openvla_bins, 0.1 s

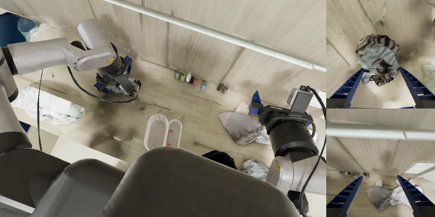R 339 -29 681, 18 -61 77, 97 23 -5, 102. L -180 -109 881, 0 26 97, -69 70 -19, 102. Camera 906, 0 -26 -97

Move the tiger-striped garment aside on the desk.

128 128 128 128 128 128 255 128 129 132 128 128 128 255
